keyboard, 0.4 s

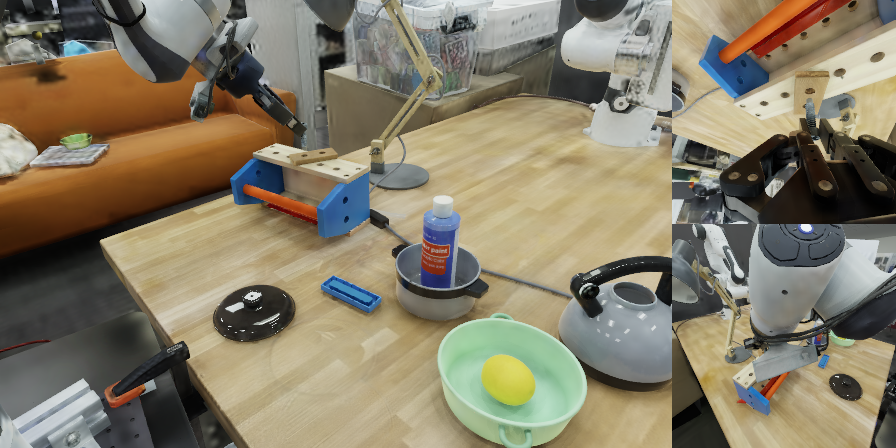R -87 259 837, 63 76 17, -27 1 96, 18. Camera 451, -2 49 87, 100 5 0

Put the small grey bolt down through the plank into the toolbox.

> f4 x18
